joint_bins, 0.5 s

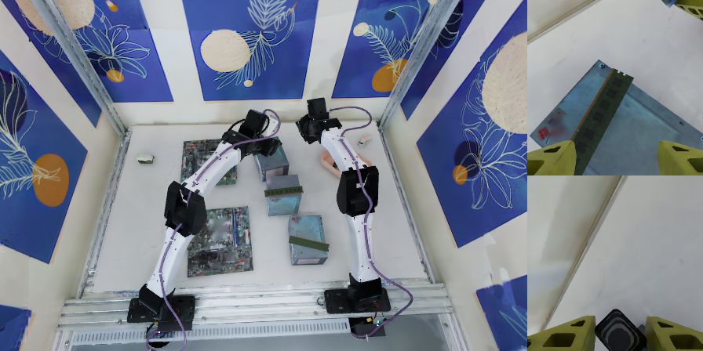R joints 10 138 127 -36 -2 69, 623 -190 129, 65 15 -75, -61 -48 -63, 27. L joints -33 138 132 -39 4 5, 531 -48 168, 56 -43 -71, -61 -79 -1, 43. Camera -131 5 1002, 53 -3 -85, -4 -100 1

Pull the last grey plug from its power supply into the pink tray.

98 126 153 50 134 114 0 162 125 79 177 210 211 126
